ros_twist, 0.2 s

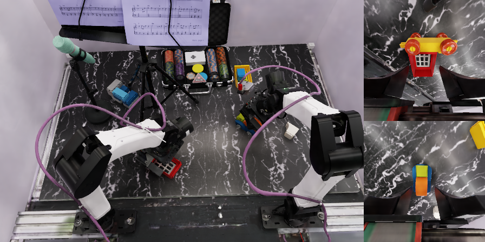R 345 -225 56, 33 39 -86, 75 -66 -1, 69. L 197 105 45, 18 24 -95, 83 -56 1, 92. Camera -176 22 945, 51 2 -86, -2 -100 -4

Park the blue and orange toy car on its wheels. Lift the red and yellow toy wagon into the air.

right_twist: {linear: {x: 0.000, y: 0.002, z: -0.002}, angular: {x: 0.00, y: -0.02, z: -0.02}}
right_gripper: {position: 0.069}
left_twist: {linear: {x: 0.005, y: 0.009, z: -0.028}, angular: {x: 0.00, y: 0.00, z: 0.00}}
left_gripper: {position: 0.092}
